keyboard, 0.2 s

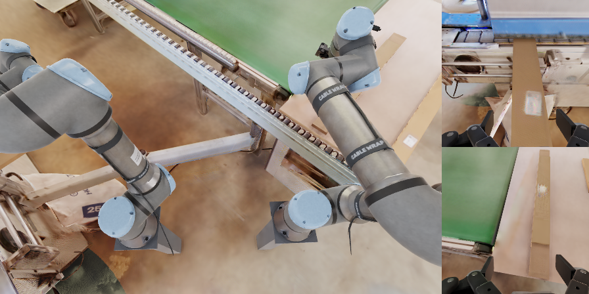R 413 603 670, 30 83 47, 84 0 -55, 87. L -809 726 487, -45 75 -49, -73 0 68, 88. Camera 962, -1 88 48, 100 1 0

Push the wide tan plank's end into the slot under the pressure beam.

L> f1
